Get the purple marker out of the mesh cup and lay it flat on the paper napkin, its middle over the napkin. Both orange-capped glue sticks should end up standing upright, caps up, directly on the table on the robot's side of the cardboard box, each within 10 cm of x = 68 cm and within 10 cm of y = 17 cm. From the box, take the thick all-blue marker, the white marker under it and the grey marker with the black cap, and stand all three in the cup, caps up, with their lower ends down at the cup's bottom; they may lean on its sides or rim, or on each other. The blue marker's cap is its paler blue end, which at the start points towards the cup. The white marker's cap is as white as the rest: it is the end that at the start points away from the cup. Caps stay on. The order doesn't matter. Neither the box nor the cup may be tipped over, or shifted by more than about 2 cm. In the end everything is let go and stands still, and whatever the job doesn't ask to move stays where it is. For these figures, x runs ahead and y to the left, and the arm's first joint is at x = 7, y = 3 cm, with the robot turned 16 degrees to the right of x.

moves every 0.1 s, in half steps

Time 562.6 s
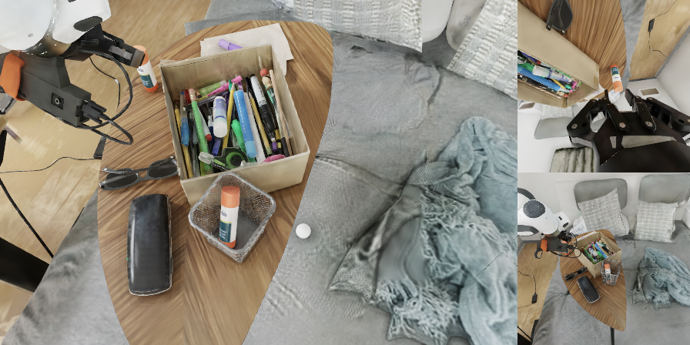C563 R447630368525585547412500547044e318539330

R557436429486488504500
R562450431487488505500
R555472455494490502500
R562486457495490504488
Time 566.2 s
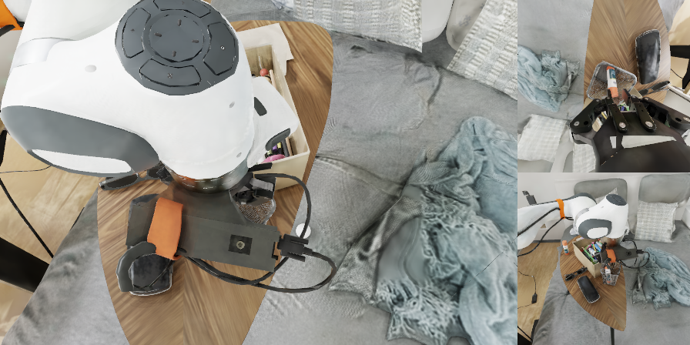C563 R488634305501599513402499517032e369578310

R521524513503490497500
R521520513503492497500
R520520511503492497500
R520520511503492497500
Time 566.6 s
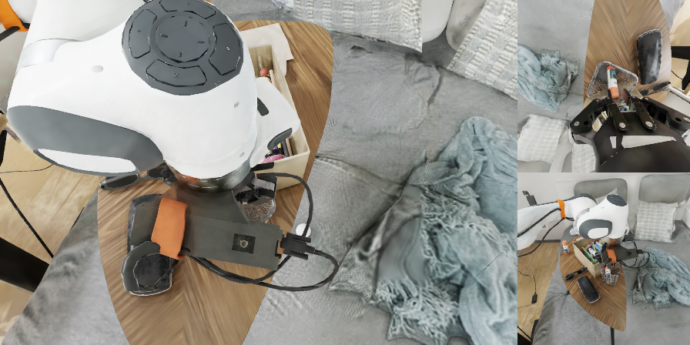C563 R488635305501599513401499516032e369579311

R519518509503494497500
R515514509503496497500
R510508504
R507500501
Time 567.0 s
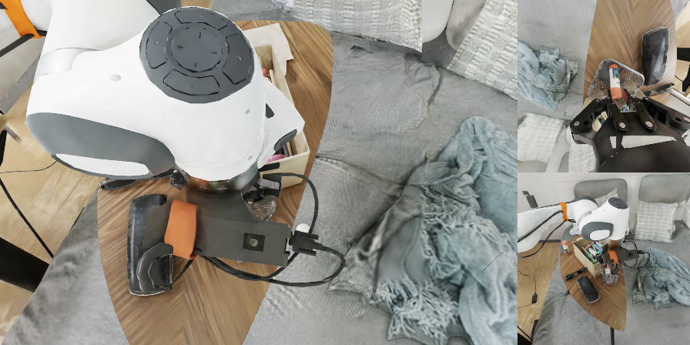C563 R490638306501599513401499513032e371581311

R507496501
R505494502
R503498503
hold
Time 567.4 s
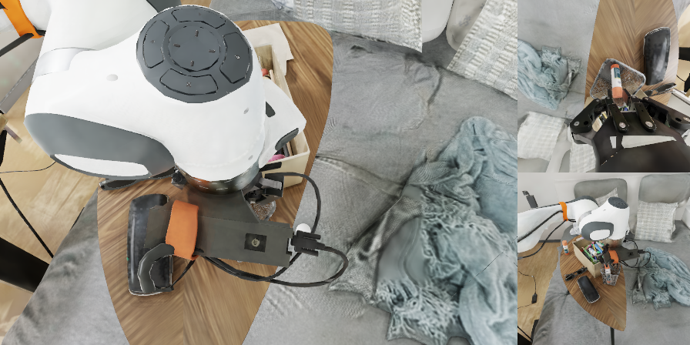C563 R490637306502599513401500513032e371582311

hold
hold
hold
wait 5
R494506500503498501500
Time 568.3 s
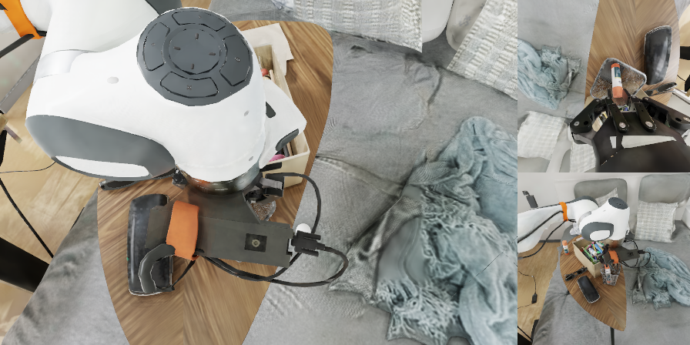C563 R491638306502599514401500514032e371582311

R492512501503496503500
R487514501503496503500
R485514500
R486516502
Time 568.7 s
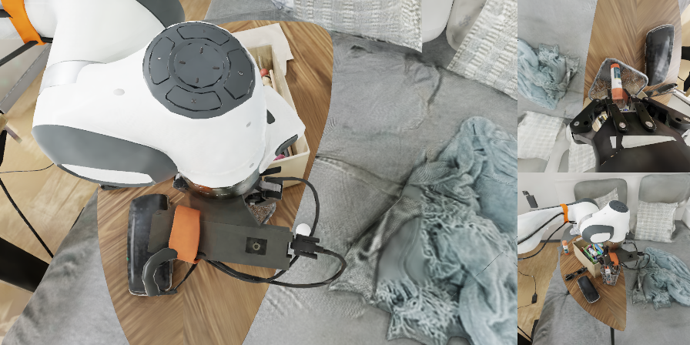C563 R490640307501599515401499513032e371582311

R484514502502498504500
R483512505
R485508506
R489504505
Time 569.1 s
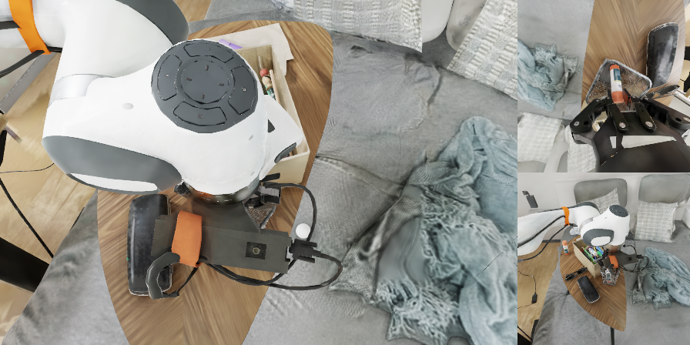C563 R489644307500599516401498512032e371582310

R489504505
R488506503
R488504503
R488498503
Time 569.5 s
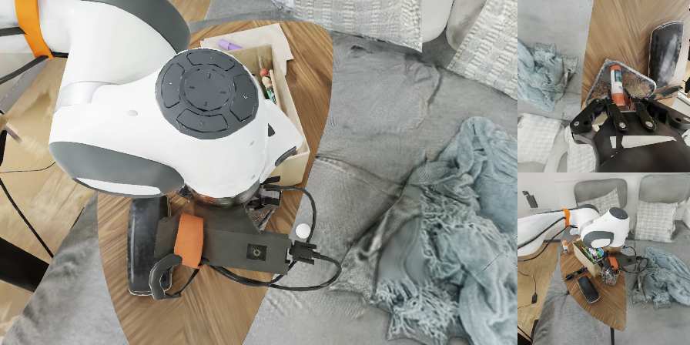C563 R490646307500599516401498512032e371582310

R488494503
R486492504
R486492504
R486492504
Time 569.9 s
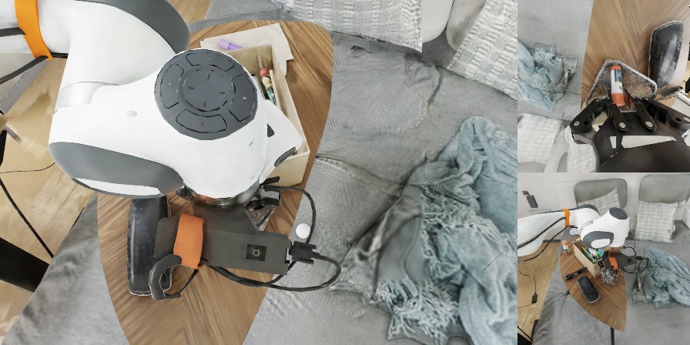C563 R490646307500599515401498512032e371581310

R488492503
R491492504500498500469
R495494504500498500469
R497498503500498500473
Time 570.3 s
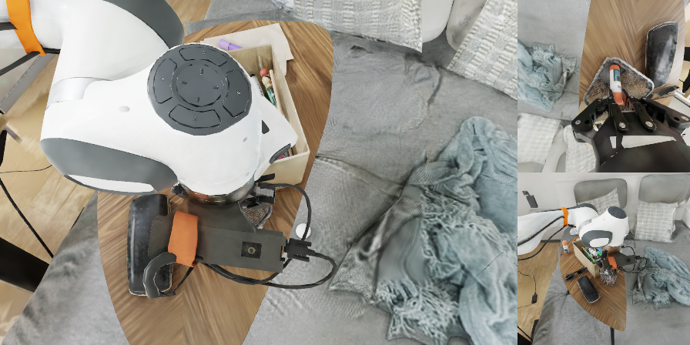C563 R488645307499599516401498512025e369579310

R503500501500500500475
R503500501500500500475
R503500501500500500475
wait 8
R500490500
R498478501
R498466501499502498490
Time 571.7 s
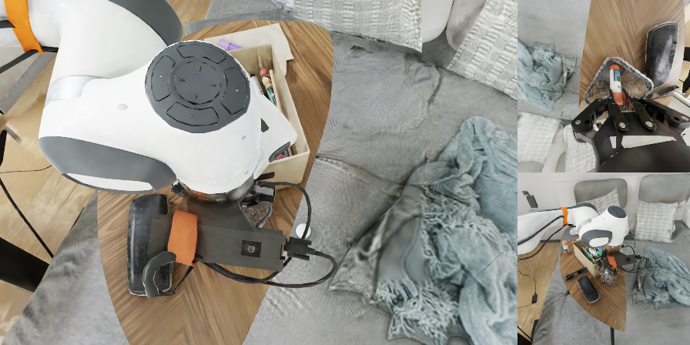C563 R488644308500599516401498511025e369578310

R497454499
R502440490499508492490
R509430481496514486490
R513422475497518482490
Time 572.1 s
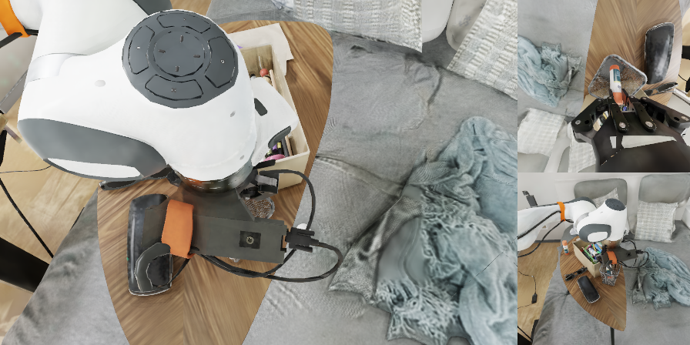C563 R490636307506599515401504513025e368576310

R515422474496520480490
R502420488498514486490
R488418503500508489490
R472414522503496497490
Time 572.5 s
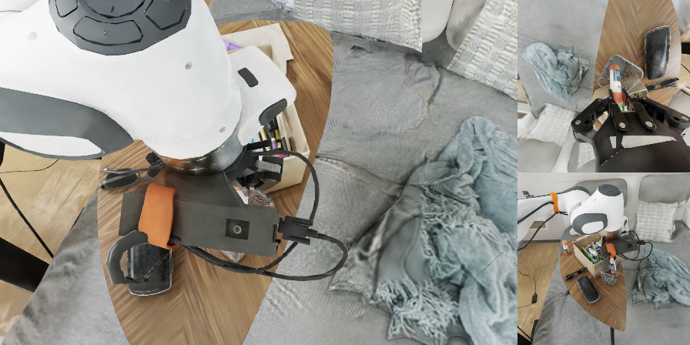C563 R493625306514598514402512517025e365572310

R459412537503490503490
R460440528502490506490
R471464514502492506490
R483486501
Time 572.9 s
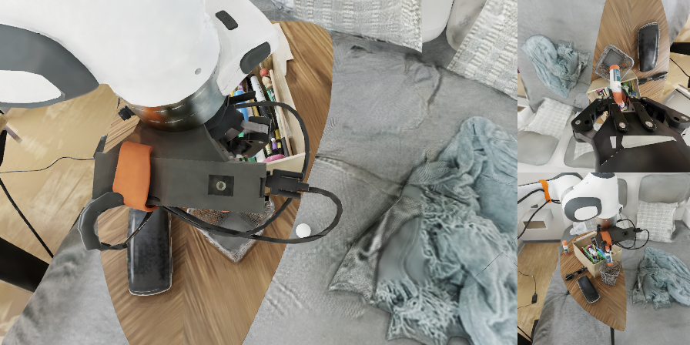C563 R489614311514598515402512513025e362568311

R489500494
R491502493
R493502494
R495500493
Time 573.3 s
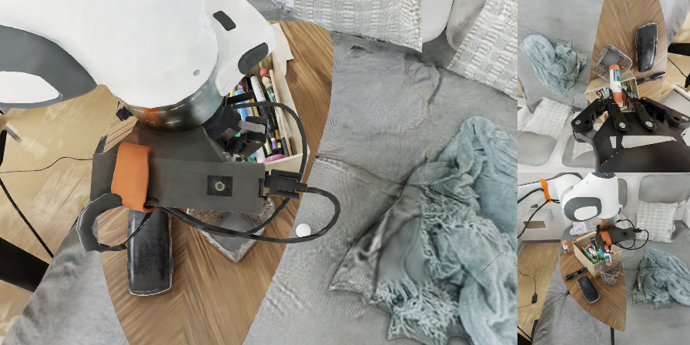C563 R488615311512598516401510512025e362568311

R497500493
R500498496
hold
hold
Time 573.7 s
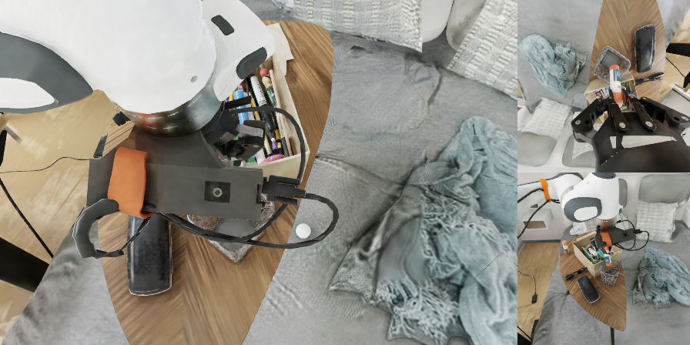C563 R487614310512598516401510512025e362568311

hold
R503502501
R503502501
hold
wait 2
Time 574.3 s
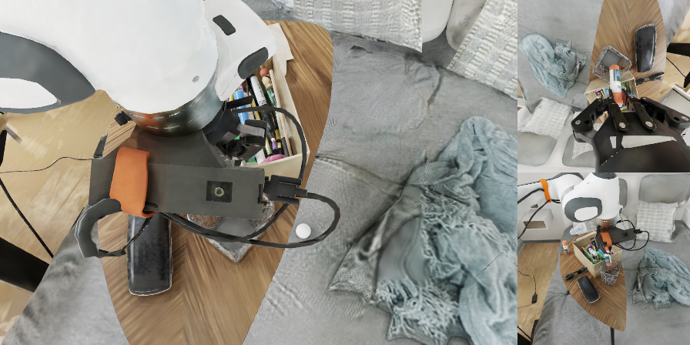C563 R488614310512598516401510512025e362568311

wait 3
R478496520506508498490
R456492540514514496490
R447490544514518496490
R426488551516522498490
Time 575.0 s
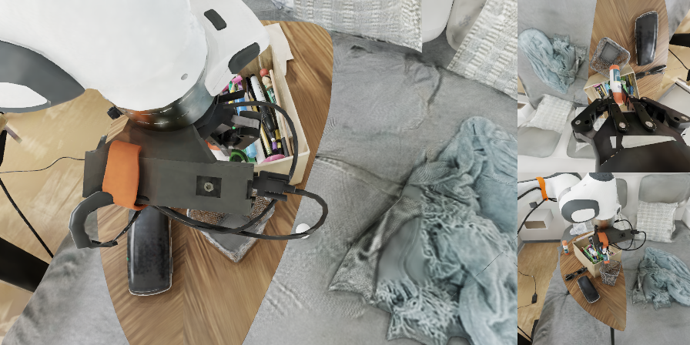C563 R486613315514596523402511516025e358564311

R411488557516526498490
R401492563519528499490
R412500548513524499490
R408508549513522499490
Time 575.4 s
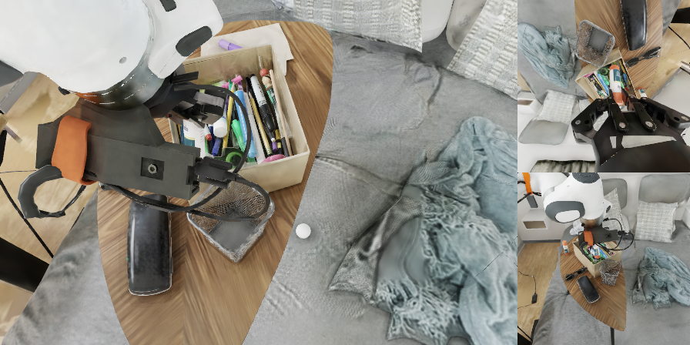C563 R478610323517593532404509525025e347553312

R408516556514524496490
R405522563518524497490
R418522547512522497490
R416530548511520495490
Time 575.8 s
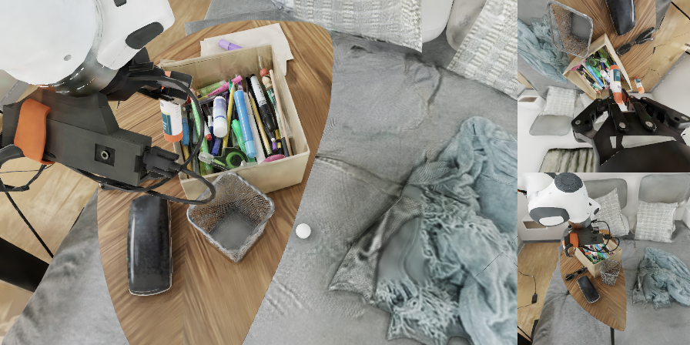C563 R470610332521589540406507532025e337547315

R418536552513518495490
R413542560516518491490
R425540542508514494490
R424546541508514492490
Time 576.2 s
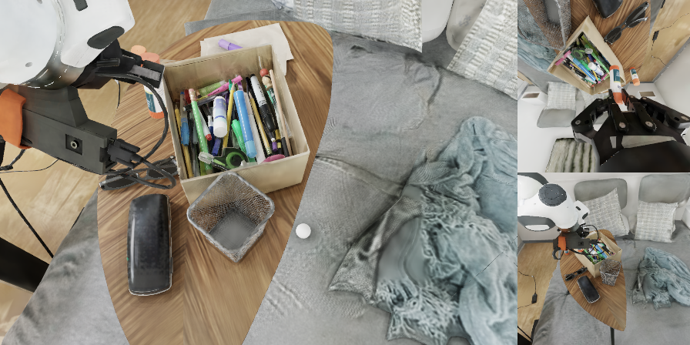C563 R462612342526583549408505539025e327542321

R425552542510514492490
R422558552513514490490
R430554536506512493490
R432564530506512493490
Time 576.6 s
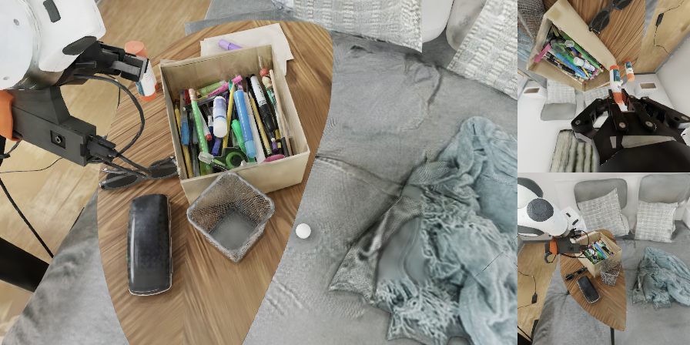C563 R455616351530576557410504543025e320539325

R435572531506512493490
R437580535508512492490
R442598528505512496490
R449606519502512499490
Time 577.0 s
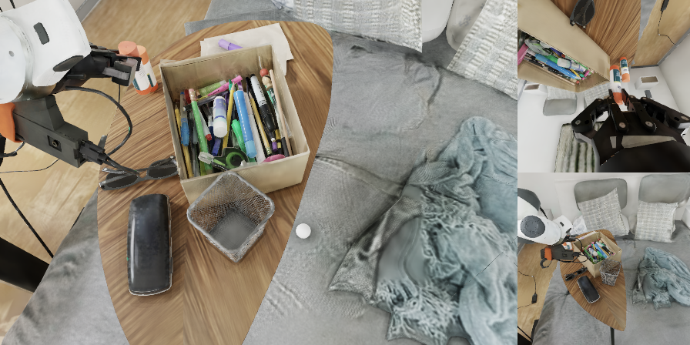C563 R450624358534570563411503546025e316539328

R458604509498510501490
R467580499496508502490
R475572493494508500490
R481566491494506500490
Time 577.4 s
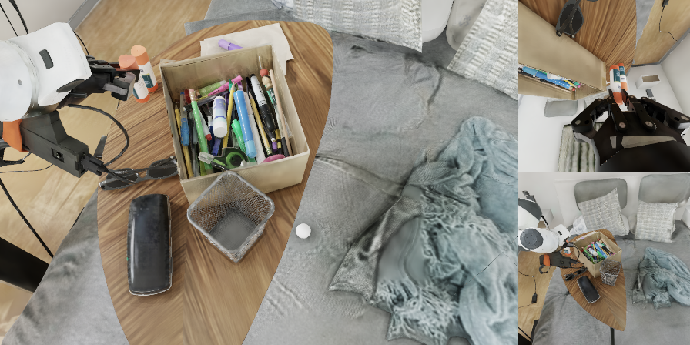C563 R448632360535569564412501548025e317539328

R482566492494506500490
R482562492494506502490
R482558492493506503490
R482554492492504501490
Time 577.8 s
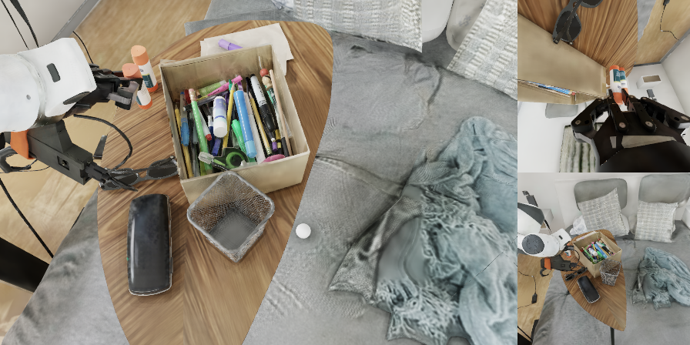C563 R448638360536568564413501549025e319539327

R482550492492504501490
R482548492492504501490
R481548491492504501490
R481548491492504501490
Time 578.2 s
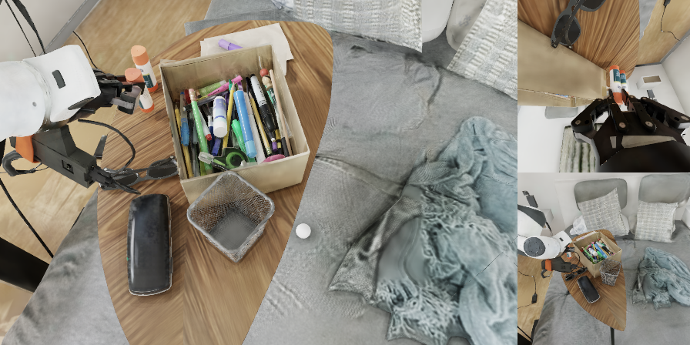C563 R448640361536568564413501549025e321540326

R481544491492504501490
R481538491492504501490
R481534491492504501490
R479530491492504501490
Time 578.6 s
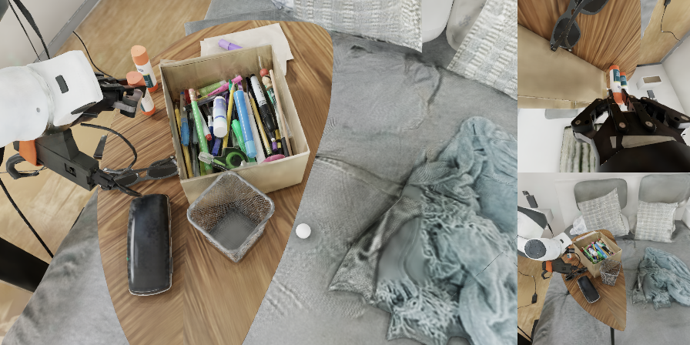C563 R448642360536568564413501549025e322540326

R479528491492504501490
R480524493492502501490
R484514494494502500490
R488506492496502502518
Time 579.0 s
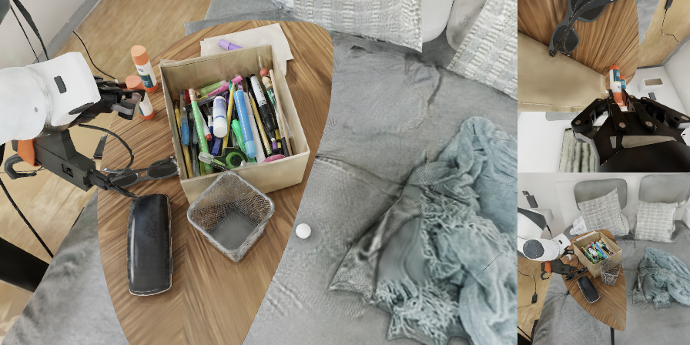C563 R447645360537570562413502550025e322540326

R488506492496502502518
R490506491499500503518
R496500495500500500510
R502492499
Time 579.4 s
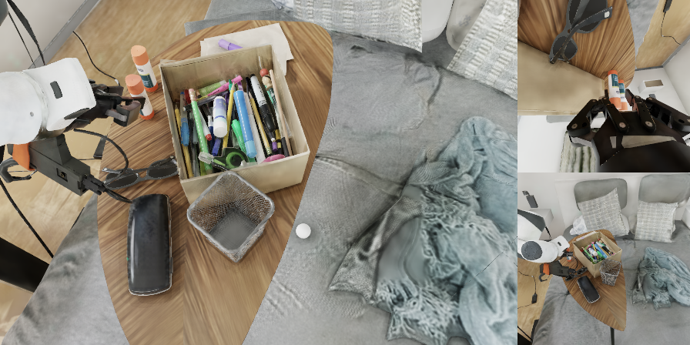C563 R445647359537571560414502551043e321540327

R505490502
R504490505
R504492505
R503496503
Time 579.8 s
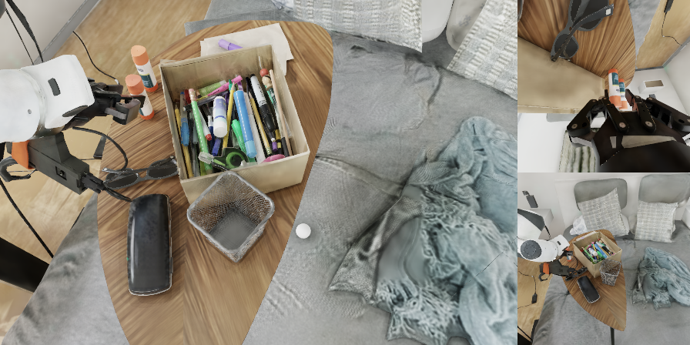C563 R445646359537571560414503550043e320540327

R503498503
hold
hold
hold
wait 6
